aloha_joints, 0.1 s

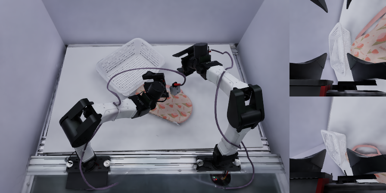R joints 13 103 76 -10 -5 77, 486 -137 170, 74 28 -62, -52 -35 -78, 77. L joints -55 98 60 16 -35 54, 367 2 180, 90 -27 -34, -41 -27 -87, 77. Camera -167 42 954, 49 0 -87, -1 -100 0
[-0.958, 1.716, 1.042, 0.274, -0.611, 0.945, 0.88, 0.223, 1.802, 1.333, -0.172, -0.094, 1.347, 0.89]

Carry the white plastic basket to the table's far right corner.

[-1.010, 1.627, 0.909, 0.330, -0.751, 0.879, 1.00, 0.290, 1.814, 1.443, -0.314, -0.021, 1.309, 1.00]
